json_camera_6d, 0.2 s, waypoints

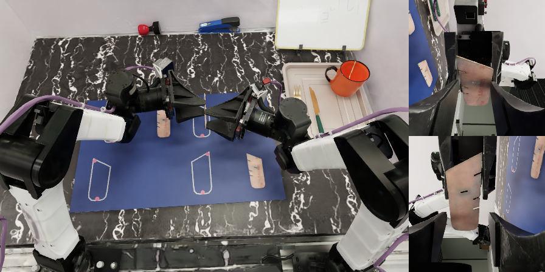R 17 -47 645, -91 -37 21, 2 47 88, 56. L -11 -78 654, 99 -15 7, 0 -47 -89, 39. Camera 702, -1 -44 -90
{"right": {"position": [0.017, -0.047, 0.645], "rotation": [0.420, -0.806, 0.417, 0.015, 0.466, 0.885], "gripper": 0.056}, "left": {"position": [-0.011, -0.078, 0.654], "rotation": [-0.164, -0.873, 0.460, -0.004, -0.465, -0.885], "gripper": 0.039}}

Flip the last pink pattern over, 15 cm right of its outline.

{"right": {"position": [0.015, -0.052, 0.640], "rotation": [0.421, -0.805, 0.419, -0.001, 0.461, 0.887], "gripper": 0.056}, "left": {"position": [-0.011, -0.078, 0.654], "rotation": [-0.164, -0.873, 0.460, -0.005, -0.465, -0.885], "gripper": 0.035}}
